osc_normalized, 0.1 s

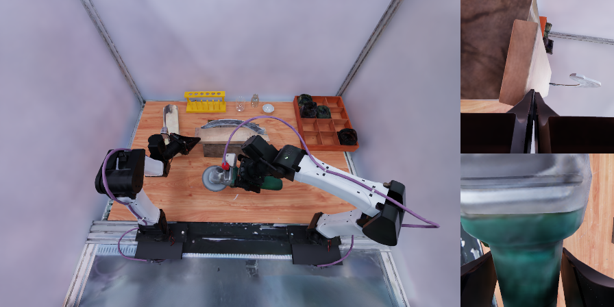R 166 -35 179, 11 52 -85, 99 -12 6, 63. L 390 189 125, 79 -57 -20, 16 -12 98, 0. Camera -116 13 857, 51 2 -86, 2 -100 -2

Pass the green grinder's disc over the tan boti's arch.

[-0.014, -0.011, -0.081, -0.009, 0.003, 0.009, 0.52, 0.000, 0.000, 0.000, 0.000, 0.000, 0.000, 1.00]
